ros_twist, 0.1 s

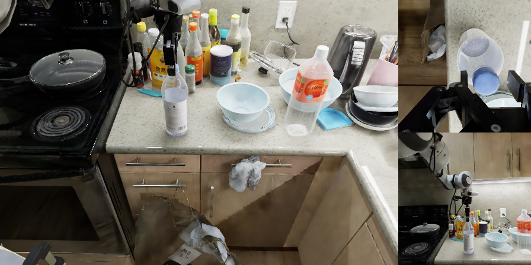R 671 -49 247, -2 0 -100, 94 35 -2, 53. Camera 33 -372 655, 68 26 -68, 35 -94 0

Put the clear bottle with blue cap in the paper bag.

twist: {linear: {x: -0.003, y: 0.000, z: 0.003}, angular: {x: 0.00, y: 0.00, z: 0.00}}
gripper: {position: 0.014}
